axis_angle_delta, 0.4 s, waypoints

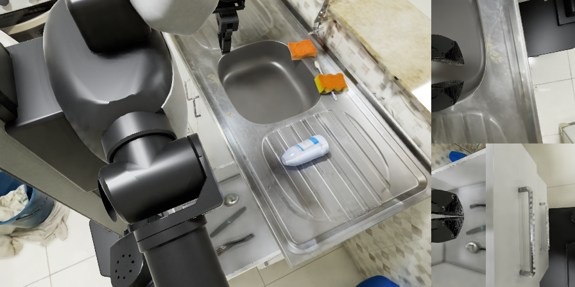R 41 -231 -34, 44 -3 -90, 2 100 -3, 0. L 351 296 101, -2 10 -99, 20 98 9, 22. Camera 23 -383 819, 19 43 -89, 91 -40 0

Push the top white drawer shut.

right position: -9.0 0.8 1.2; rotation: 0.13 -0.99 0.09 9.7
left position: 0.0 0.0 0.0; rotation: -0.95 -0.32 -0.05 0.7; gripper: 2.3
